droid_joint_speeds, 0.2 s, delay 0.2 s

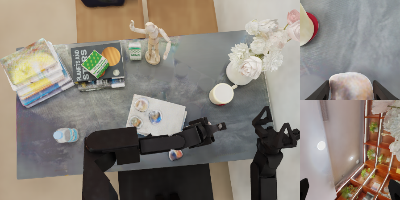R joints 17 17 -13 -107 -119 34 14, 333 -339 295, 79 4 61, 60 6 -79, 99. L joints 50 -7 -94 92 51 11 -46, 318 -174 81, 13 -60 -79, -98 -21 -1, 53. Camera 315 70 1002, 16 -2 -99, -10 -100 0

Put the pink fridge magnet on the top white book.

[0.00, 0.00, 0.00, 0.00, 0.00, 0.00, 0.00, 0.00, 0.07, -0.17, 0.06, 0.04, 0.08, -0.13, 0.02, 0.71]
